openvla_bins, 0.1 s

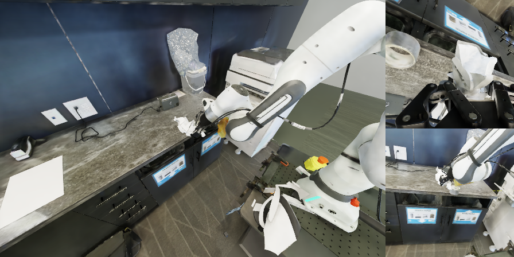R 8 21 694, -49 48 73, -37 64 -67, 50. Camera 637, 0 -71 -70

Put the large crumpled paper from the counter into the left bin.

129 138 127 128 126 128 32
